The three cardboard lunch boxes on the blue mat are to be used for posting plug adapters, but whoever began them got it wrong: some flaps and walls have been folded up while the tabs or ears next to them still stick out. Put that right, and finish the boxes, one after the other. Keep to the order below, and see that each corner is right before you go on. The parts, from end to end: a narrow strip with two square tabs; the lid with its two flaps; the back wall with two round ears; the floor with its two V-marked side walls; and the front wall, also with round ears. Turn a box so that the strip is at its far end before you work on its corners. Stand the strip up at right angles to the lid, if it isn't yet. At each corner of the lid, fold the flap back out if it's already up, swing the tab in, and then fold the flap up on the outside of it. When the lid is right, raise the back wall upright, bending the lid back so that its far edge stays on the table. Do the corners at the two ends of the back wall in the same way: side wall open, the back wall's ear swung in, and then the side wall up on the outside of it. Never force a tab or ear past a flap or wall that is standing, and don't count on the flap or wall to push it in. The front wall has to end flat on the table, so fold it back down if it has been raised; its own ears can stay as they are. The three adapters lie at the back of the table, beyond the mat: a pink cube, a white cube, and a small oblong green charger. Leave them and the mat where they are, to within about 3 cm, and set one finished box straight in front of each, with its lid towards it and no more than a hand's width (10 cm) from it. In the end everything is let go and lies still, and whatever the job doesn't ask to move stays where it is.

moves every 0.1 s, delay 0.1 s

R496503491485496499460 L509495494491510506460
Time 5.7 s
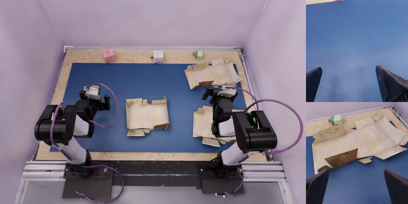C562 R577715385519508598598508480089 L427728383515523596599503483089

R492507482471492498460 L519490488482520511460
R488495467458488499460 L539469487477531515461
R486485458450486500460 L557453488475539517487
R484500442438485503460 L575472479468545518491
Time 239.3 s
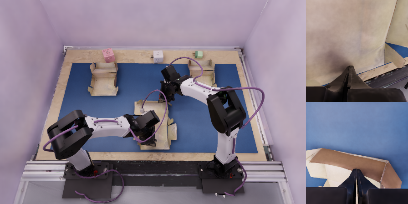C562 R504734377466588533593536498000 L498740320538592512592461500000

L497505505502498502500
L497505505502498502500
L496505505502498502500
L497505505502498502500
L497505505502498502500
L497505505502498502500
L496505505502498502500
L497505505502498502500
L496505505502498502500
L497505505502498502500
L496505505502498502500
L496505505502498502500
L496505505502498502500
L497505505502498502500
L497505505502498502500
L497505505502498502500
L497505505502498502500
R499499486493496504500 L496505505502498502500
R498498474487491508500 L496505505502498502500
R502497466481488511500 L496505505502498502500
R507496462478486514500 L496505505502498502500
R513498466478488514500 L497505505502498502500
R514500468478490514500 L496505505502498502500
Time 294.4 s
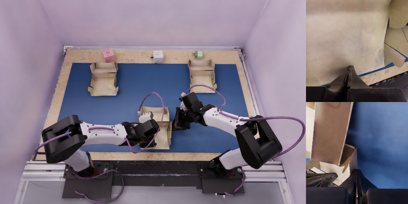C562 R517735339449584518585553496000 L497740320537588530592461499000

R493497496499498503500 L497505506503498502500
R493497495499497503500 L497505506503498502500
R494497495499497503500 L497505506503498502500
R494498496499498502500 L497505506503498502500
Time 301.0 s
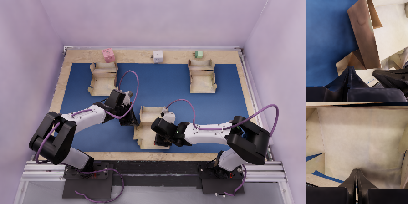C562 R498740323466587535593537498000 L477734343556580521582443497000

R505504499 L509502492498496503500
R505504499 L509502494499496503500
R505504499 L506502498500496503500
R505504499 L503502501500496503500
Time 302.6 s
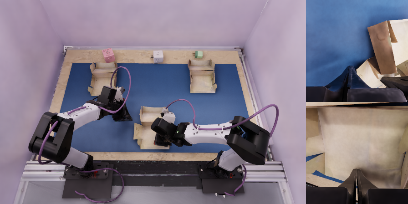C562 R498740323465587535593538498000 L468734351553580529583445499000

R505504499 L495503499
R505505499 L495502500
R505505499 L496502500
R505504499 L497501500
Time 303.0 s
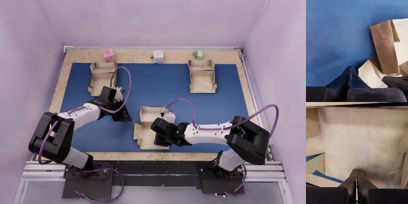C562 R498740323465587535593538498000 L467735351552580529584446499000

R505504499
R505504499
R505504499
R505504499
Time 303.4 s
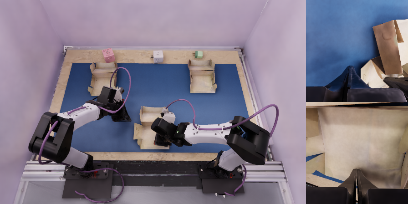C562 R498740323465587535593538498000 L466735351551581529585447500000

R505504499
R505504499
R505504499
R505504499
R505504499 L495506492497501506500
R505504499 L489513483494502512500
R505504499 L494514475491502512500
R505504499 L501512472490502511500
R505504499 L514507469491504507500
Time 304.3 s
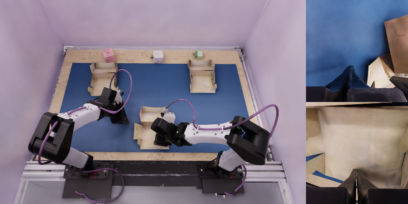C562 R498740323465587535593538498000 L464738347544586525589454502000

R505504499 L522504470491503503500
R505504499 L529496478493502496500
R505504499 L534490487495500490500
R505504499 L532487494496499487500
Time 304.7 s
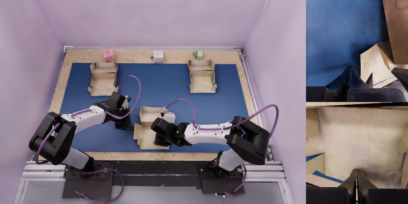C562 R498740323465587535593538498000 L470739339543589517590457498000

R505504499 L533484498497499485500
R505504499 L530485499498500486500
R505504499 L527486499499500488500
R505504499 L521489499499501491500
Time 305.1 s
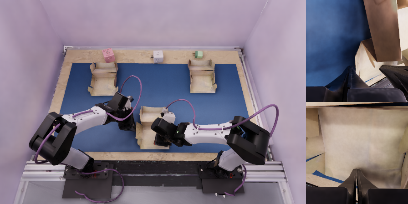C562 R498740323465587535593538498000 L475737338550585515586449500000

R505504499 L517491499499500493500
R505504499 L513493500499500494500
R505505499 L512493500499500495500
R505504499 L511494500499501495500
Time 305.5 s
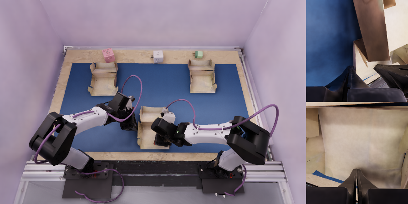C562 R498740323465587535593538498000 L477736338552584515585447500000

R505504499 L510494499499501495500
R505504499 L509495500500501496500
R505504499 L507496501
R505504499 L505497501
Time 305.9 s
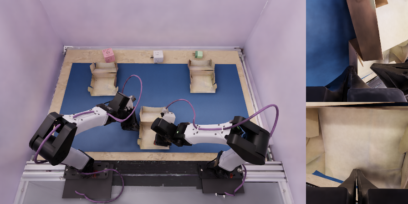C562 R498740323465587535593538498000 L479735337555582514583444500000

R505504499 L502498501
R505504499 L501499502
R505504499
R505504499 L500500502
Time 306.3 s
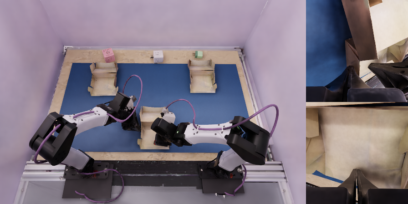C562 R498740323465587535593538498000 L480734337556581514582443500000

R505504499
R505504499
R505504499
R505504499
R512498496498501494500 L490494496497500502500
R519491492496501491500 L481489490495501503500
R517473493497500492500 L480476491495500503500
R512454495498500494500 L481464493497501502500
R505443501501500497500 L486462491497501502500
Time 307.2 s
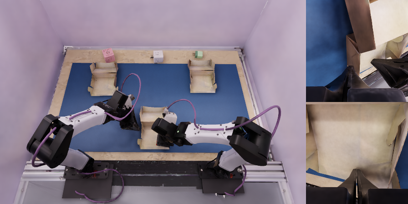C562 R502739322471590533595532496000 L478730337556582513583444502000

R501440506503501499500 L487467485495502503500
R514453508507501491500 L472474484496504511500
R527466508509500484500 L458476487500506517500
R536475511511500479500 L437473500504505521500
